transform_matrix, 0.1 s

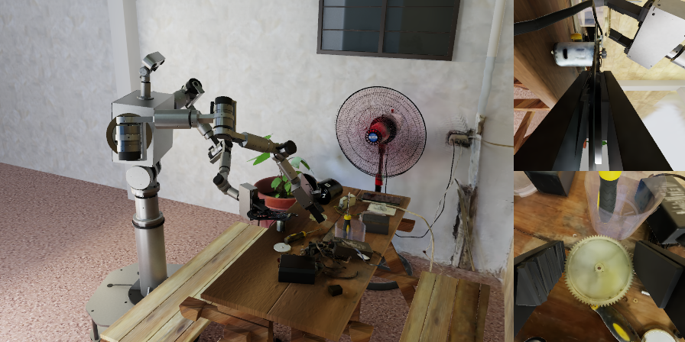R 681 -205 107, 59 0 -81, 0 -100 0, 67. L 459 -108 65, 67 -74 1, 0 1 100, 7. Camera 617 -1835 875, -10 93 -34, 99 11 0
right matrix: 0.811 0.004 0.585 0.681 0.005 -1.000 0.000 -0.205 0.585 0.003 -0.811 0.107; gripper: 0.067
left matrix: 0.744 -0.003 0.668 0.459 0.668 0.006 -0.744 -0.108 -0.001 1.000 0.007 0.065; gripper: 0.007

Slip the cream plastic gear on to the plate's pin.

right matrix: 0.803 0.003 0.596 0.675 0.002 -1.000 0.001 -0.202 0.596 0.000 -0.803 0.131; gripper: 0.064
left matrix: 0.739 -0.003 0.674 0.463 0.674 -0.001 -0.739 -0.104 0.002 1.000 0.001 0.064; gripper: 0.000
